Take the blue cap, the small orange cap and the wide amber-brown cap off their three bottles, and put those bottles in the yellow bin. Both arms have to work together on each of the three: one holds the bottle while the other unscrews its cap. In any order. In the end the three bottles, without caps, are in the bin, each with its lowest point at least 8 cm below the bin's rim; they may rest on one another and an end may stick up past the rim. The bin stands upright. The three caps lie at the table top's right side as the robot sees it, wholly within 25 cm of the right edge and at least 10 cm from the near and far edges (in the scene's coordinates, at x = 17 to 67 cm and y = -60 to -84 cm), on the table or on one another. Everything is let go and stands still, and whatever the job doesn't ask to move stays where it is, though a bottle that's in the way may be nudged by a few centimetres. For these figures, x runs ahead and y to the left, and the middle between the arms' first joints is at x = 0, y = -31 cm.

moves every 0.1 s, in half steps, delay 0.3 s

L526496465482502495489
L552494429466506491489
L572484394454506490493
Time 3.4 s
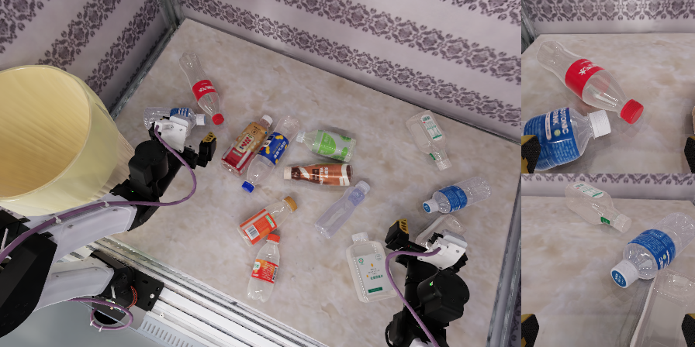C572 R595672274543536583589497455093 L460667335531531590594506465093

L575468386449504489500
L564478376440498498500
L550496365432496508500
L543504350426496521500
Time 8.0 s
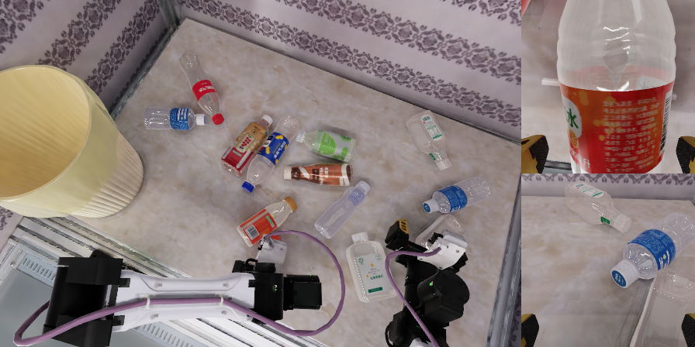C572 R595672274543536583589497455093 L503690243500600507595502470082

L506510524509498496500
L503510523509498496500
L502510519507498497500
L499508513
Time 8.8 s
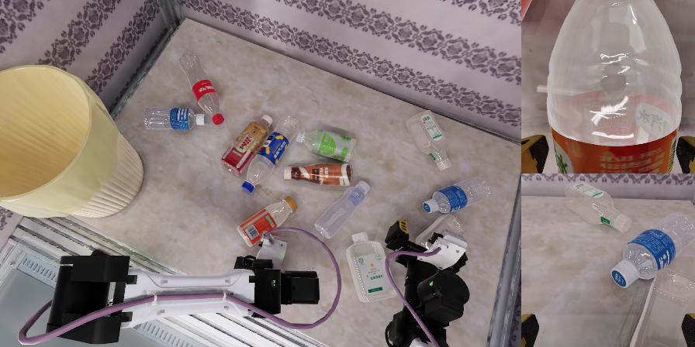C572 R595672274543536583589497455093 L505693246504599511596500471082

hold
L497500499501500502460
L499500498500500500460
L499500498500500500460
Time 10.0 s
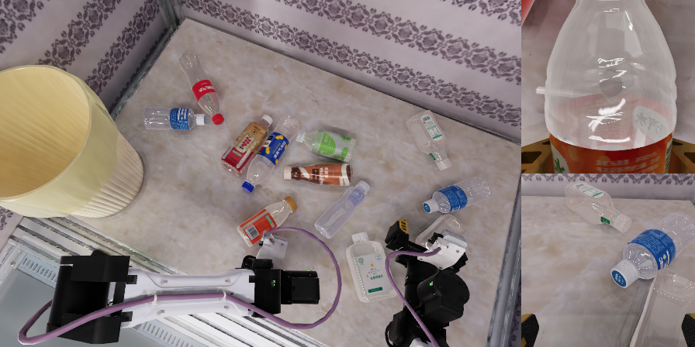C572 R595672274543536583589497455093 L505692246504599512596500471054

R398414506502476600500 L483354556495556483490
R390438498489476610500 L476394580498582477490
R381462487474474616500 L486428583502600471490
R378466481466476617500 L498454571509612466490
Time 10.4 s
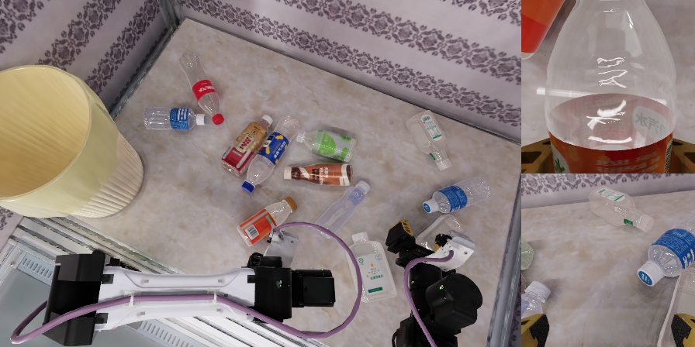C572 R586659275524540588590524464080 L508673250509599512593496463054

R376454482466480617500 L515468563517618460490
R372452486463482615500 L533464564527620453490
R366456489458482612500 L543456568536618447490
R364466499452484609500 L547448571546616445490
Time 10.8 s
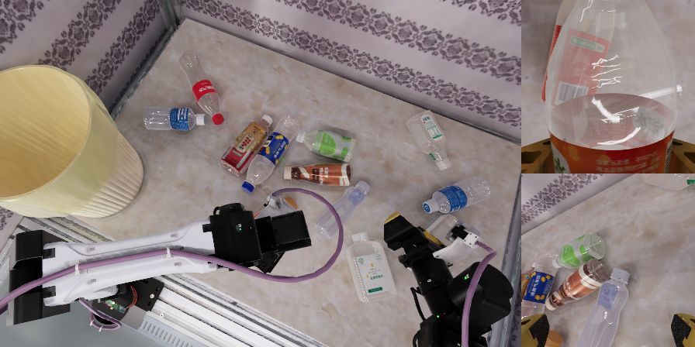C572 R573653275495552585574560469080 L503668264518598508574492434054

R366478502445486605500 L549444572555614445490
R366486508441488596500 L550442574564610448490
R370488513439488590500 L552438573572608449490
R376484517438488582500 L552436573579604452490
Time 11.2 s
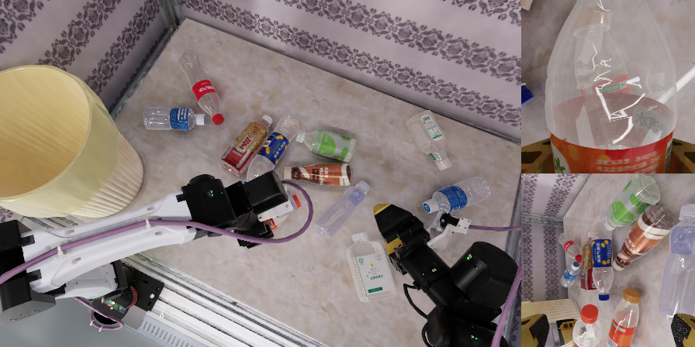C572 R556645276461554575540583461079 L503669277534594506532495406054

R380484520435488576500 L553430575585600454490
R415482511452492554500 L550430550567576460490
R450482500468496536500 L548428525546552465490
R480482494483498521500 L545428504528534468490
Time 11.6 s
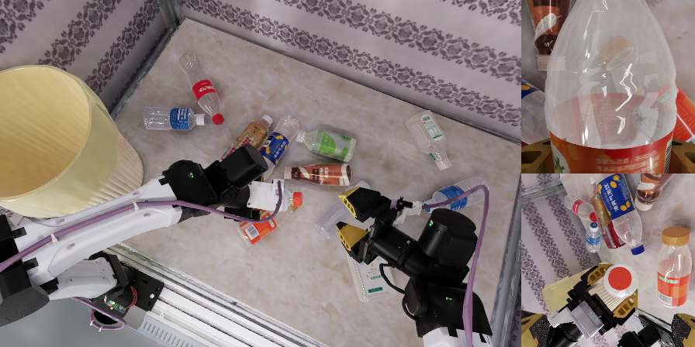C572 R535646280433550554507577437079 L504670290550586512483523404054

R488484497490498513500 L538434497518524470490
R490484498493498510500 L533438494512518473490
R490486498495498509500 L530440493510514474490
R493490499496496506500 L524446496507510477490
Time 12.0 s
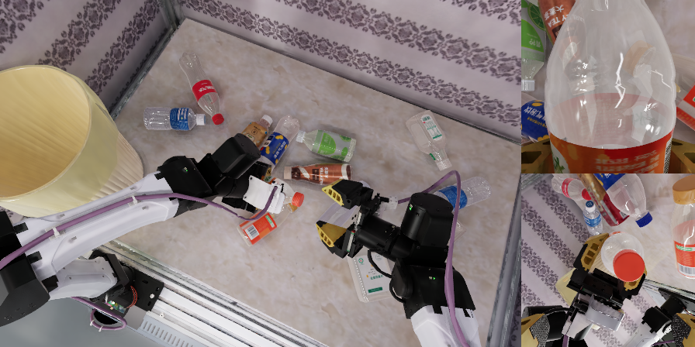C572 R530645281427548548498569428079 L506668294556581514468537413054

R494496496 L518464496504506485490
R495500498 L510486498501504493490
R497504499 L504500500
R497506499
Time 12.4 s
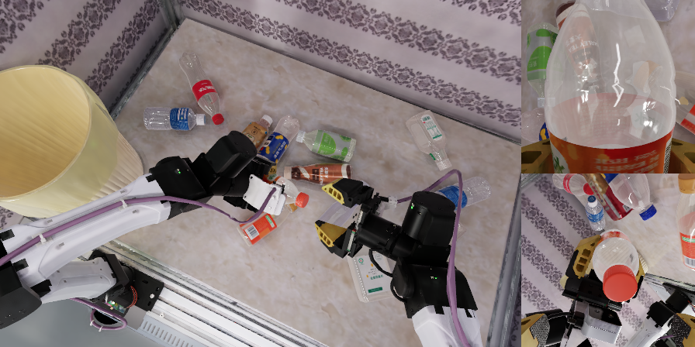C572 R529643281425546547496568427079 L509662293565575514467544416054

L500504500
L498504501
L499504503
L498504501
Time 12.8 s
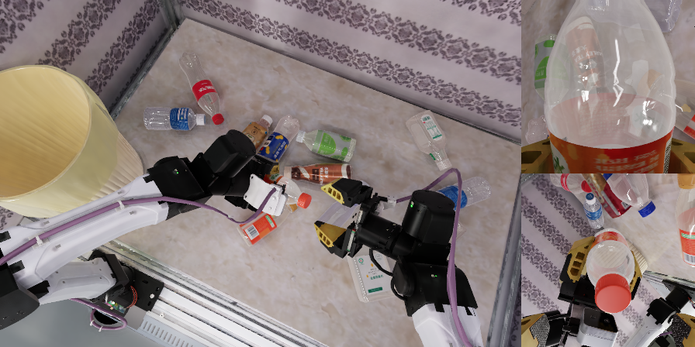C572 R529643281424546546496567426079 L510660293567573514467545417054

L498504501
L499504503
L499504503
L498504501
R480510509 L498504501
R460518518 L498504501
R456522524 L498504501
R467526530504506498500 L498504501
R492520526504510498500 L498504501
R504514520503510497500 L498504501
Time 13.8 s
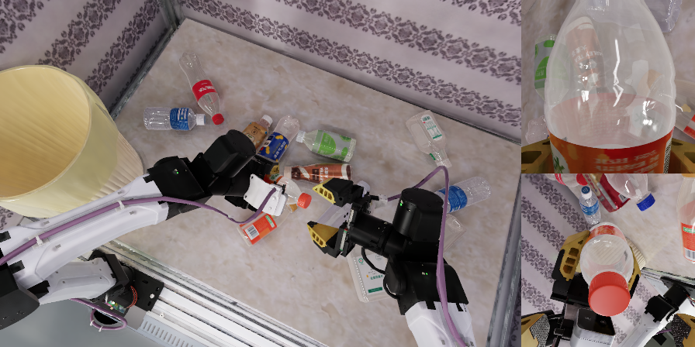C572 R523644281422546543499567425079 L510660293567573514467545417054

R510512513503510497500 L498504501
R509514511501508497500
R508512509501508497500 L498504501
R508512508501506497500 L498504501
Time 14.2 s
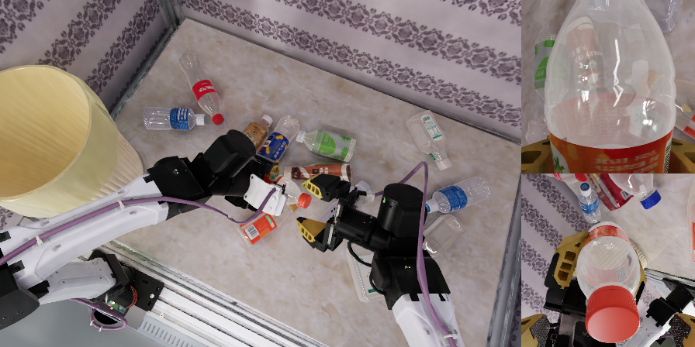C572 R520646283422546543498567426079 L510660293567573514467545417054

R507514506 L498504501
R505510502 L498504501
R503506503
hold
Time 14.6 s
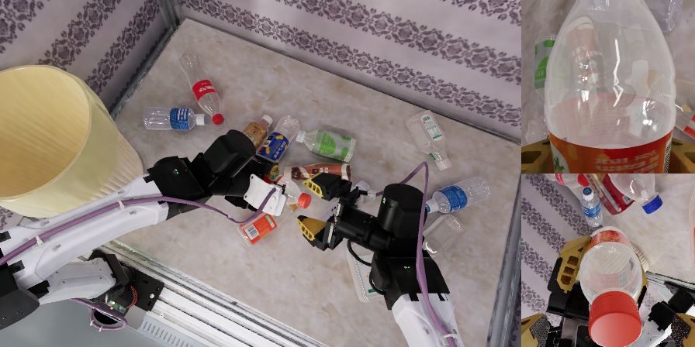C572 R520646284424546545497567426079 L510660293567573514467545417054

hold
hold
hold
R502500499500500500460
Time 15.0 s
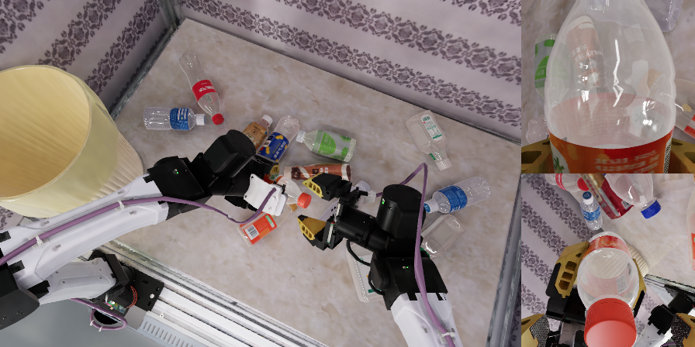C572 R521647284424547546497568426079 L510660293567573514467546417054

R500500500500500500460
R500500500500500500460
R500500500500500500460
R502500499500500500469
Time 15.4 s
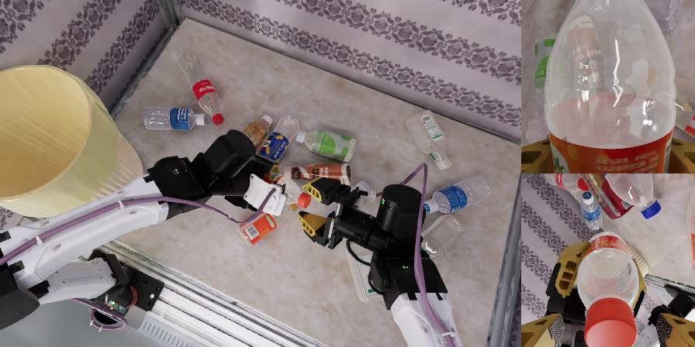C572 R521647284424547546497568426050 L510660293567573514467546417054

R500500500500500500472
R499500498500500500472
R499500498500500500472
R500500500536480478490
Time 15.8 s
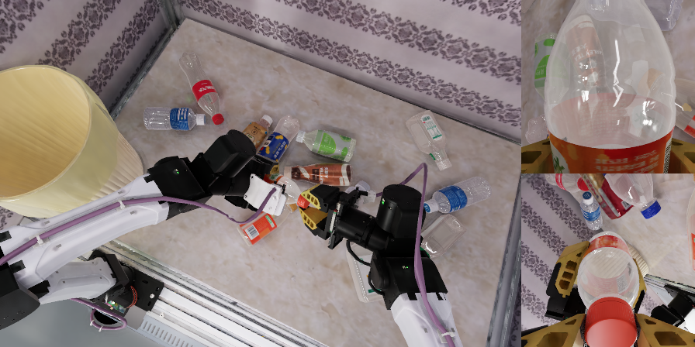C572 R521647284424547546497567426029 L510660293566573514467545417054

R500500500573460453490
R500500500604442433490
R500498500622432420490
R500498500631426414490
R499498498636424412490
R499496498638422411490
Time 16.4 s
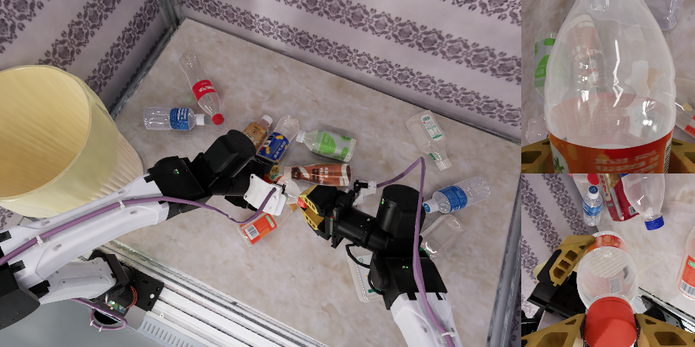C572 R520647284426548547527586456029 L510660293566573514467546417054

R499496498638422411490
R497494499640420410490
R497492499640420410490
R498490496640420410490
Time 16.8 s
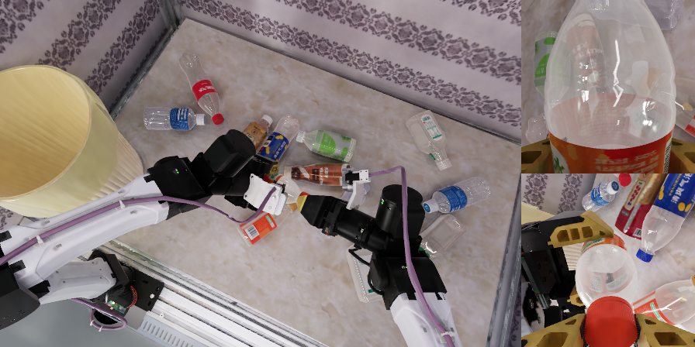C572 R520648283428547550561577515029 L510661293566574514468545417054

R498488496638418411490 L504498500
R504482489603438435490 L506496499
R512476484566460460490 L506496499
R519470474535476480490 L506494499
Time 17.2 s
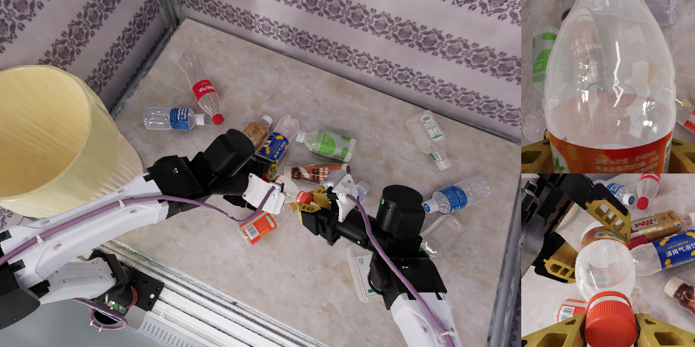C572 R521650282429545554567519572029 L509661293565574515468544416054

R529464466520484491490 L506494499
R523464468512490497490 L506492499
R509468472509490500490 L506492499
R496474476505490502490 L506492499
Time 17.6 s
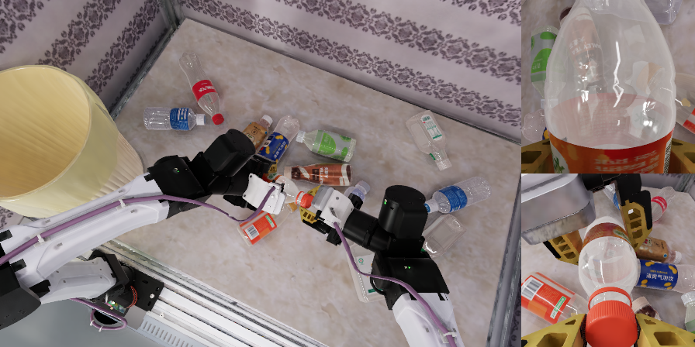C572 R523650282428544554551481584029 L509662293565575514468544416054

R495478478503490503490 L506492499
R495478478502492504490 L506494499
R496478480502492504490 L504494500
R497478484502494504490 L504496500
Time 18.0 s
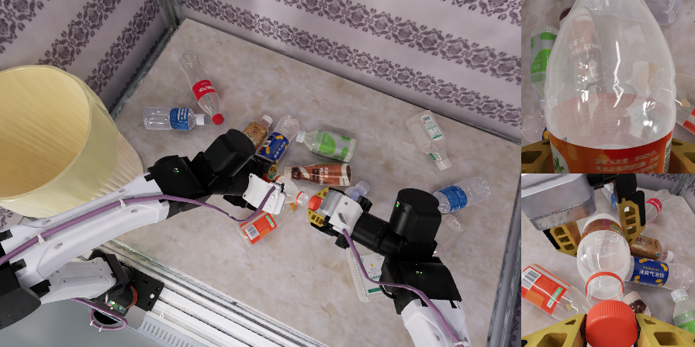C572 R526649281428543555550477584029 L509662293565575514468544416054

R498482490 L502496499
R498488496
R499492503
R500494504
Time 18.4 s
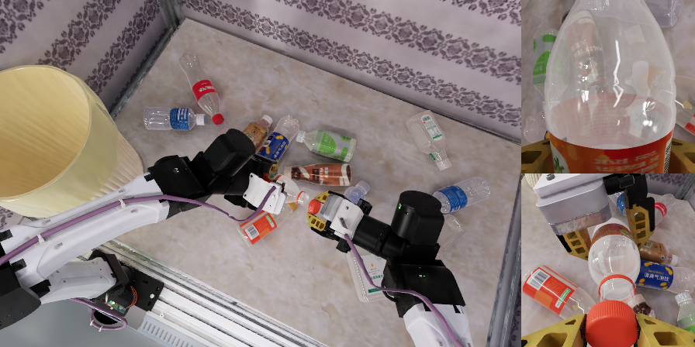C572 R525647278426542553548477585029 L510661293566574514468545417054

R501494506
R501494506
R502494505
R502498504
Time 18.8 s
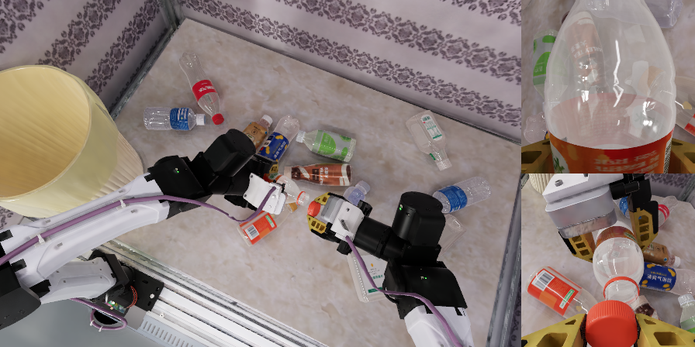C572 R525647277425542552547478586028 L510661293566574514468545417054

hold
hold
hold
R522510486486516497490 L462460508498486501490
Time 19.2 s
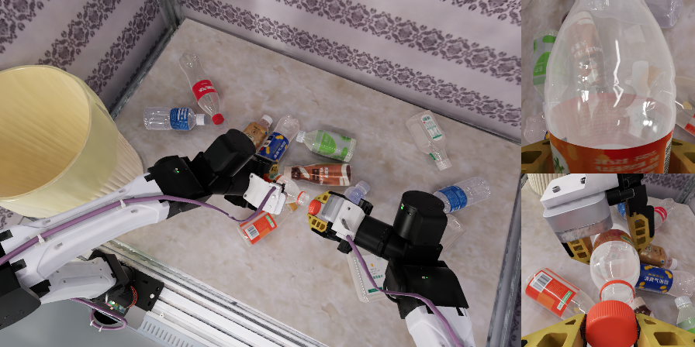C572 R525645278425541552547477585028 L510661293566574514468545417054

R545516469472532497490 L425420518497472503490
R565524454459548496490 L389384525497460503490
R574538444449556498490 L367358534497450503490
R574558439441560500490 L352368532496442506490
R576570438435560502490 L345392524490440513490
R577572436434562503490 L340412518487438515490
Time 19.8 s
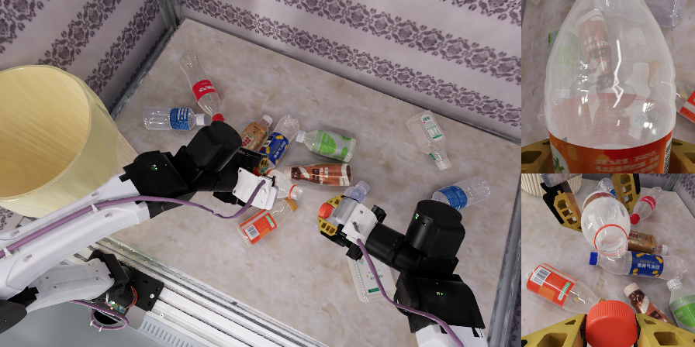C572 R531643275433545559557481580028 L503649295566572519475546415054

R578568433435564502490 L335416518487436515490
R576566430437564501490 L331416513488432512490
R575566428437564501490 L329414507489430509490
R576566425438564503490 L326420502490426507490
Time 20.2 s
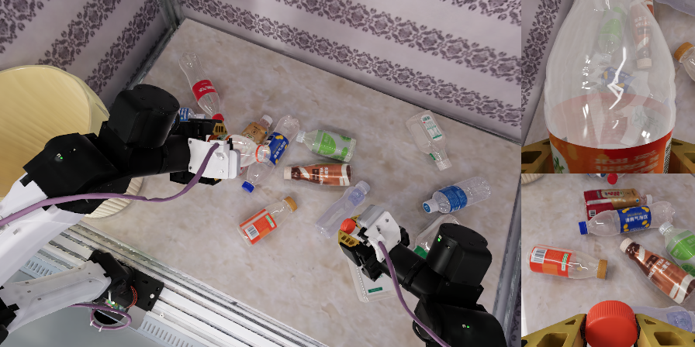C572 R542646268449559563577498564028 L485627302561571536497547412054

R576564425440564502490 L323426499489424505490
R576558425442564502490 L319444496485416500490
R576550425444564501490 L318458494482410495490
R577544427445564500490 L328490492475408487490
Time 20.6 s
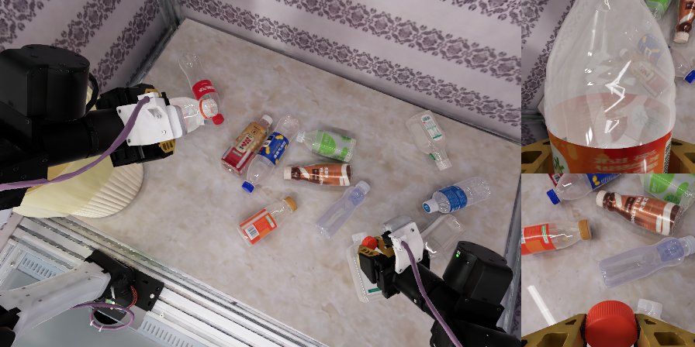C572 R553651260466573559592512538028 L463609308548570553525547415054

R580538428446564497490 L342514493470408481490
R578538429448564496490 L362540493466410471490
R579542426446564497490 L378552490465412465490
R577546422443564499490 L396564487465414456490
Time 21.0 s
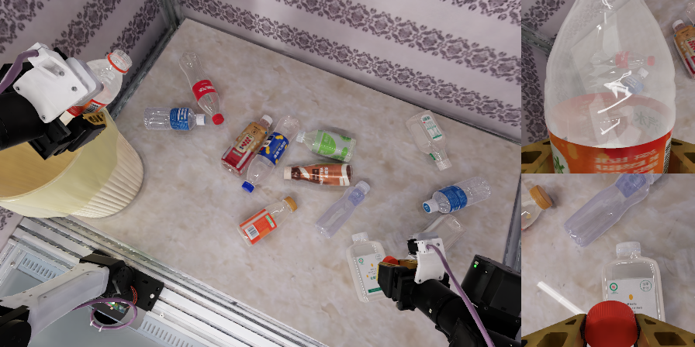C572 R565656252481585548598519506028 L436598310526569568561543434054

R579544422443564499490 L408576486465416450490
R578544420445564498490 L421598484461418447490
R578542418444562496490 L429606483459420446490
R573558418444560496490 L439624481455422448490
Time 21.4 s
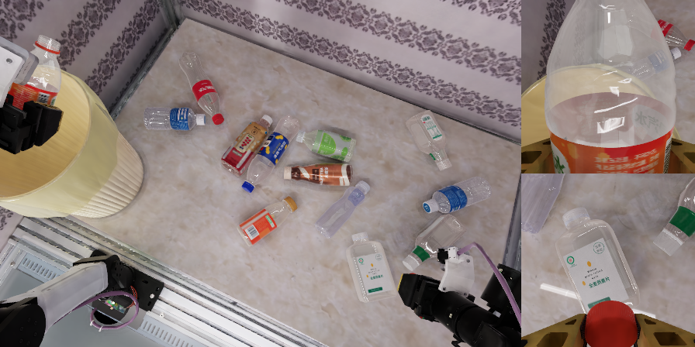C572 R578660243494595532594516469028 L413604311505575566592522468054

R569572419446556497490 L443636479452424449490
R549596433455542498490 L455658476448432457490
R531612445463530496490 L460666478448438466490
R514628461474518496490 L471672480450452476490
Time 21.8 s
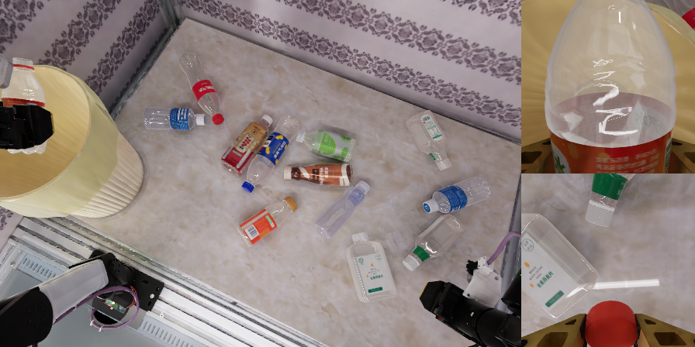C572 R589666236500599515582508444028 L403619310502585553600499498054

R511630475482512495490 L471670480455462487490
R513614485488508492490 L474670481457474497490
R515600489492506491490 L474668481458484503490
R515568489494506492490 L477652486462492508490
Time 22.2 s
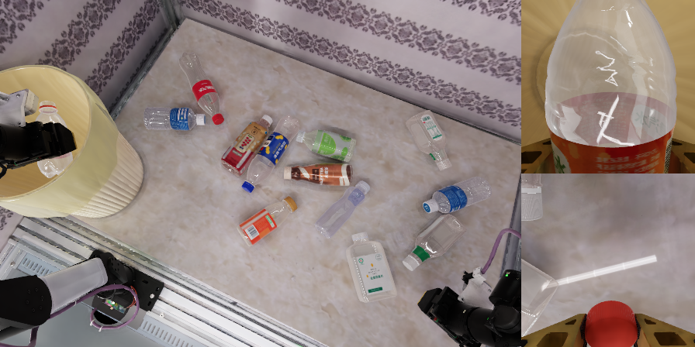C572 R593680230499600501574501433028 L399645307509595530596484524054

R511544486492504492490 L479640487465496511490
R508528483490504493490 L485614487472500510490
R502526479488504497490 L488598481474500509490
R498526475486504497490 L486564478478498510490
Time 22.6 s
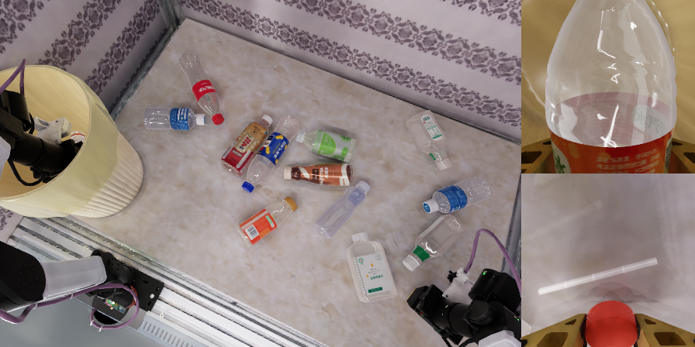C572 R594692231501600502573501432028 L398671305512599511594485532054

R496526471485504500490 L487538475482498510490
R495522474487504499490 L491518474484496509490
R496514482491504500490 L493514468484496507490
R498506490 L496514465483496505490
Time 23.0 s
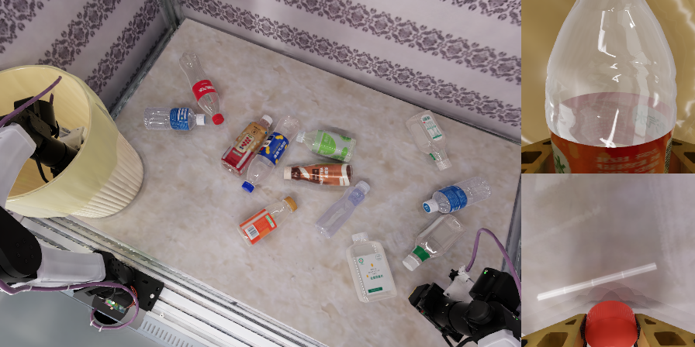C572 R595694231503600501573499431028 L397684306510599505595489530054

R500502496 L495514463482494504490
R500502496 L496512467484496503490
R498502496 L499508472486496502490
R500502496 L500506476487498501490
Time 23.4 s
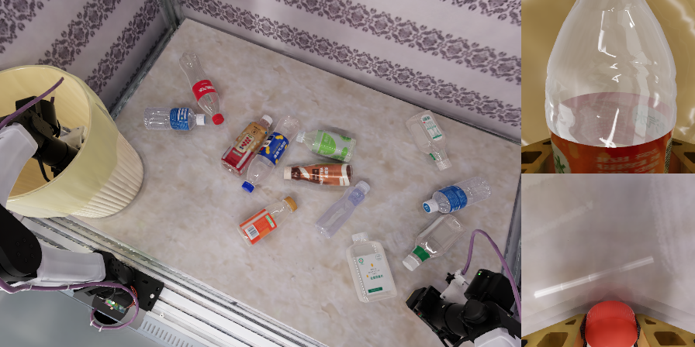C572 R595695229502600498571497430028 L397685306508600504595491530054

R500502496 L503502481490498498490
R498502496 L503500488495500498490
R498502496 L504500494
R498502496
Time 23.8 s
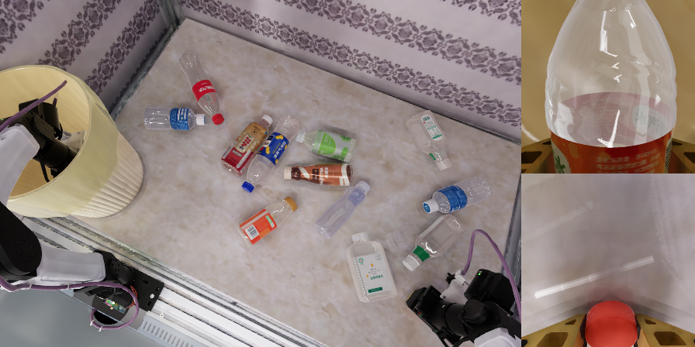C572 R595695229503600498571497430028 L396686303506600499595495532054

R500502496
R500502496
R498502496
R498502496497498499530 L501498502502500499519
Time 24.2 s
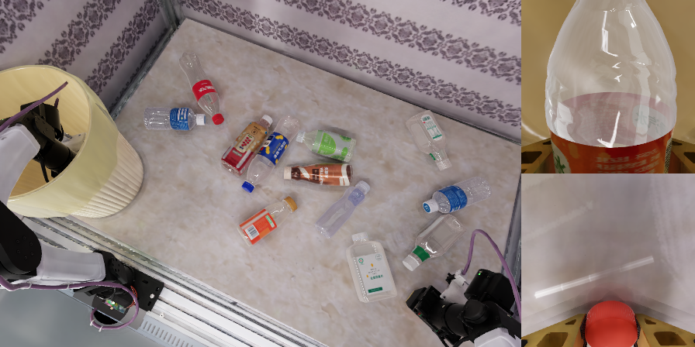C572 R595695229503600498571497430028 L396686302507600498595495532054

R498502496497498499530 L501498502502500499519
R500502496497498499525 L501498502502500499517
R500500500500500500500 L500500500500500500500
hold
hold
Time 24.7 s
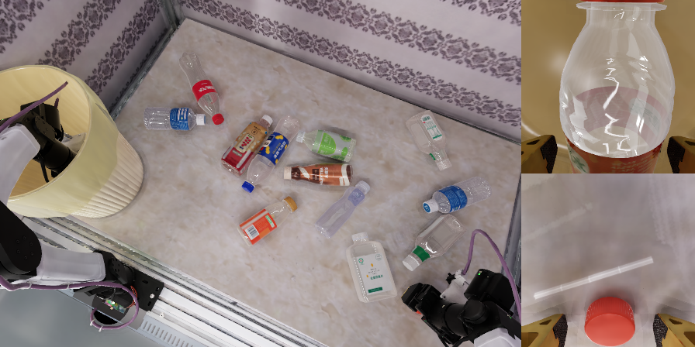C572 R595695229503600498571496430056 L396686302507600498595495532071

hold
R498470501 L501444506511484500500
R498440501 L504388514522466499500
R497400503 L504334524533454501500
R500364509 L506302534546446500500
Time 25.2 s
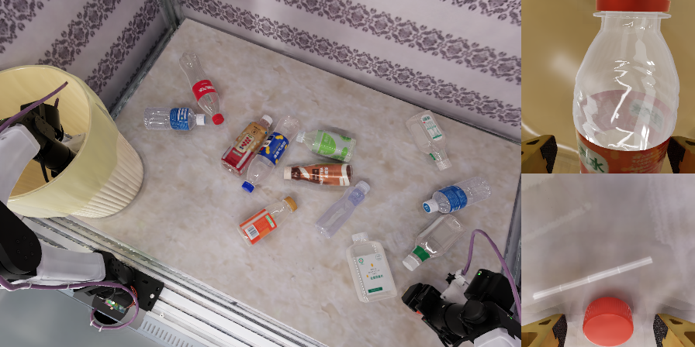C572 R595695229504600498571496430056 L396686302507600497594495533071

R500350509506500499500 L516302526545446493500
R488358499 L523316512542448486500
R479402487497500508500 L533322505543454483500
R478440484497500508500 L540320502545460483500
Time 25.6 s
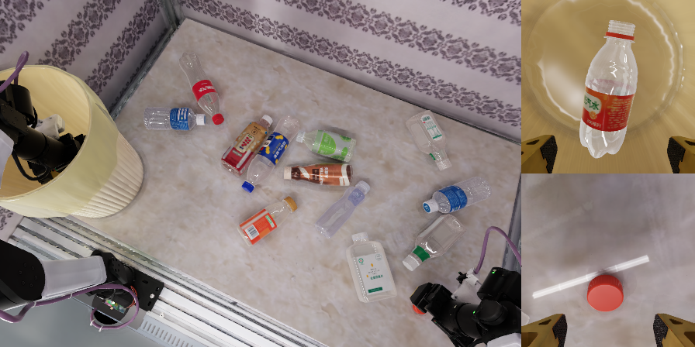C572 R598681231507600499571495430056 L396660307501598518586490551071

R478466485497500508500 L561322495552480488500
R483470492 L581324491555498496500
R488470499 L606354482551530506500
R492470501505500502500 L616374480547552517500
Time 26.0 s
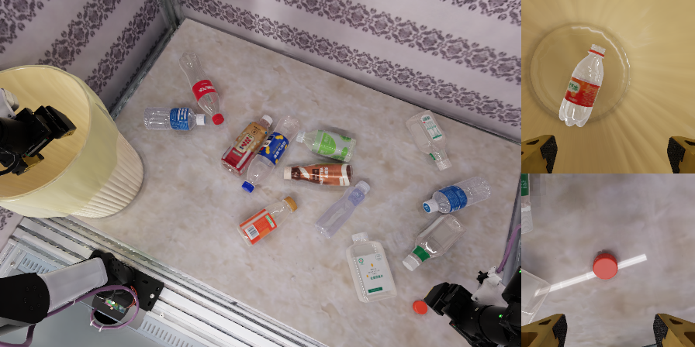C572 R597673229505600496571494430056 L399633309499592538573474563071

R493472505507500501500 L609410480537566525500
R494478507507500501500 L600432484530574535500
R493490505 L590454487527578541500
R495498504 L589464489527580543500
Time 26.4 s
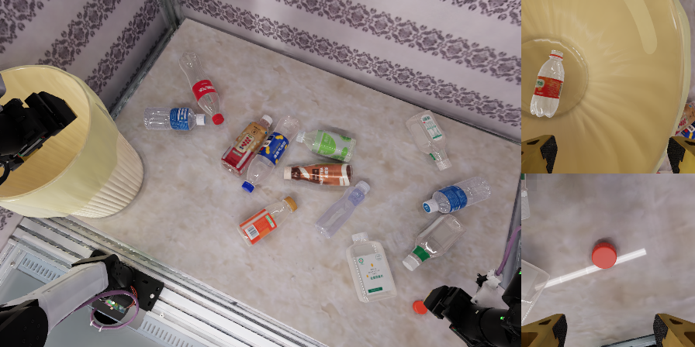C572 R596671228504600495571494430056 L416616306506584554584467543071

R498500505 L594478485525582542510
R498500505 L600488484522584541510
R500502504 L612512481513582536506
L622536484504580535500
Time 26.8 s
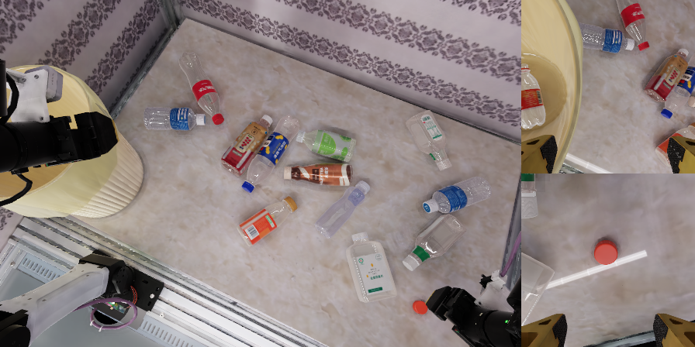C572 R595669228504600497571495430056 L435613302518583553598479500073

L631562486496570535500
L636576486488564533500
L634582483486552528500
L634584483486544523500
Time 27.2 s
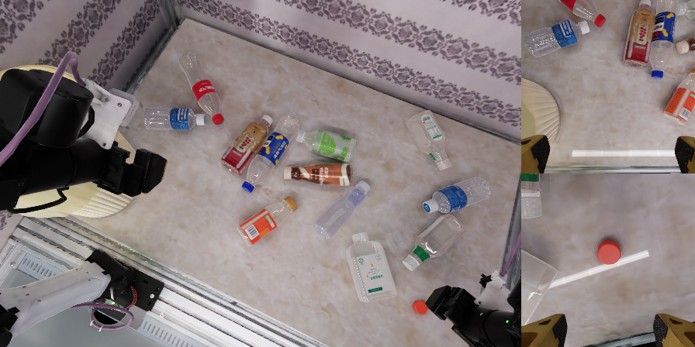C572 R595669229503600497571496430056 L455618294526587542589495455081

L633590479487536519500
L637594479488530516500
L638602481487522510500
L640606480485516506500
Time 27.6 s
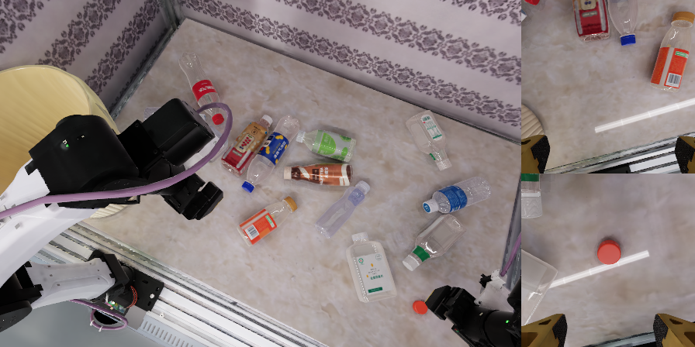C572 R595669229503600497571496430056 L478636286516597519570502429081

L635612480487510501500
L633616479488506497500
L608610488493502488500
L583606496495500485500
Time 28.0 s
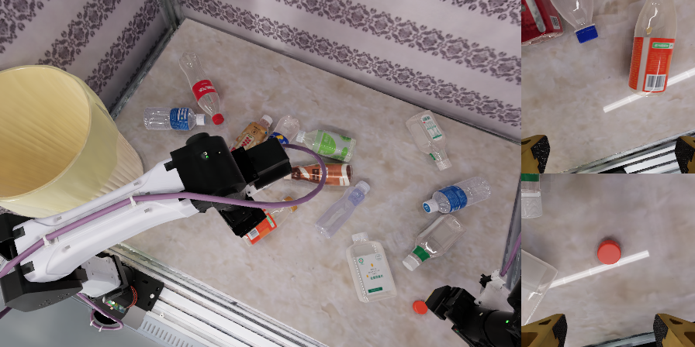C572 R595669229503600497571496430056 L492654281503600508561504421081

L556568504499498483500
L546538506500498485500
L544514505502498484500
L536508502501500487500
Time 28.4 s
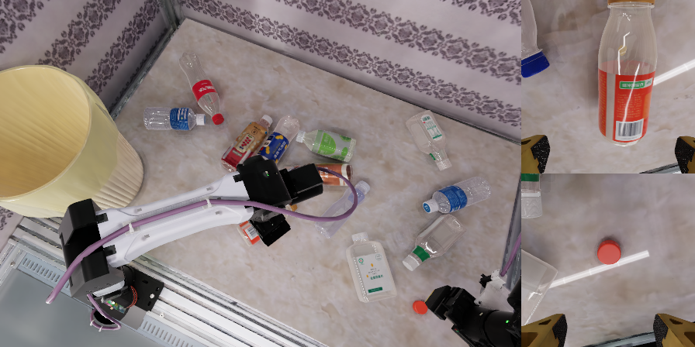C572 R595669229503600498571496430056 L502672278500600503559503419081

L530508500500500489500
L525508498499500492500
L521508497499500494500
L516506497
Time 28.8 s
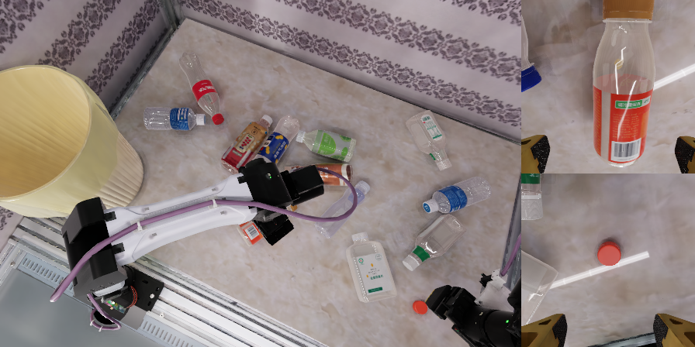C572 R595669229504600498571496430056 L505674279503600504559501419081

L510504498
L504500498
hold
hold
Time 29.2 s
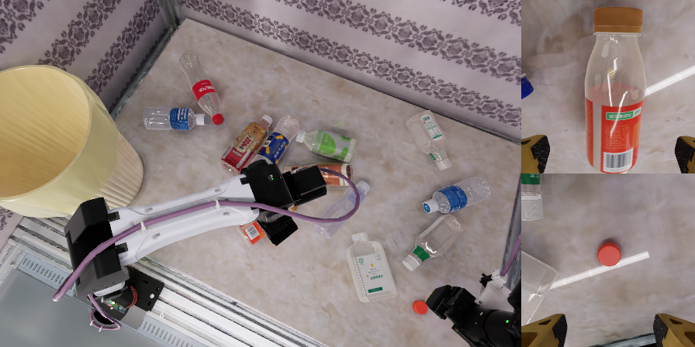C572 R595669229504600498571496430056 L507675279506600504559499420081

hold
L485510491502504495500
L472524482503506492500
L475534483503506492500
L498520495507506486500
